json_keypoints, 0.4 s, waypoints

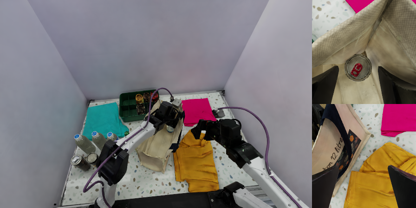R 300 -197 231, 83 29 -48, 14 -94 -32, 85. L 427 -71 157, 60 -52 -61, -65 -76 1, 69. Camera -42 51 901, 62 -4 -78, -9 -100 -2
{"right": {"points": [199.9, -230.9, 288.6, 292.5, -147.4, 248.5, 306.9, -245.9, 214.5]}, "left": {"points": [355.4, -8.3, 229.3, 398.5, -104.6, 156.9, 456.3, -37.5, 156.4]}}

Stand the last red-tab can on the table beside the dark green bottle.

{"right": {"points": [199.9, -231.0, 288.6, 292.6, -147.5, 248.5, 306.9, -246.0, 214.5]}, "left": {"points": [362.3, -14.4, 202.4, 405.4, -111.9, 131.5, 464.3, -44.7, 131.2]}}
